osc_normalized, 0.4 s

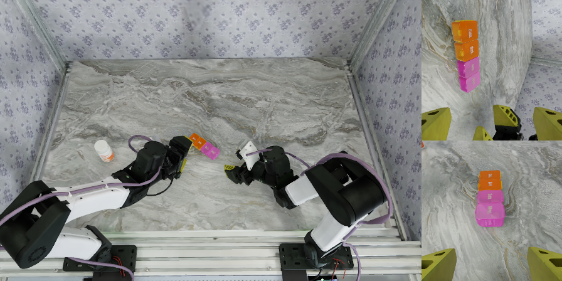R 284 -82 56, 57 70 -43, 77 -63 -2, 57. L 286 63 111, 68 -54 -49, 39 -31 87, 65. Camera -164 -15 963, 50 0 -87, -1 -100 -1

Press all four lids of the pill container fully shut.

[0.000, -0.001, 0.002, 0.000, 0.000, 0.000, -0.24, 0.000, 0.000, 0.000, 0.000, 0.000, 0.000, -0.41]
